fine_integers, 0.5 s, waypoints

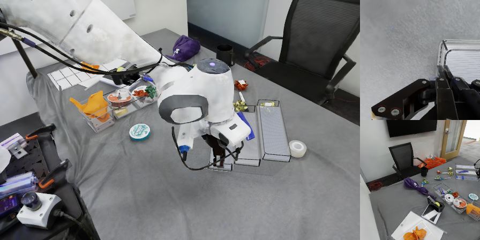R 592 -416 37, 7 -7 -99, 71 70 1, 3. Camera 265 -723 632, 39 62 -68, 81 -58 -6
59154,-41605,3659,11739,28104,-512,336

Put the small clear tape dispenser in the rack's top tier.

59381,-41674,3410,11692,28085,-633,2988
